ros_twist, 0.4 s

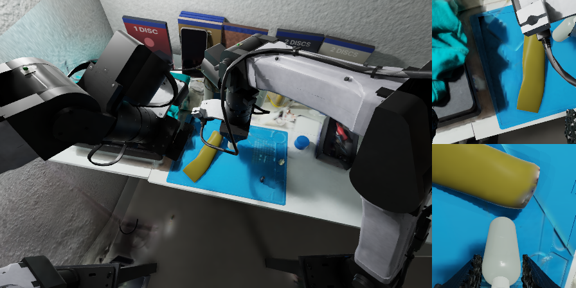R 331 -70 63, -1 -1 -100, 97 -25 -1, 32. L 280 83 173, 42 -24 -87, -50 -87 0, 94. Camera 48 -1 549, 47 -3 -88, -4 -100 2

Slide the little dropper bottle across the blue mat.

right_twist: {linear: {x: -0.002, y: -0.003, z: -0.002}, angular: {x: -0.02, y: 0.01, z: 0.02}}
right_gripper: {position: 0.016}
left_twist: {linear: {x: 0.000, y: 0.000, z: 0.000}, angular: {x: 0.00, y: 0.00, z: 0.00}}
left_gripper: {position: 0.094}
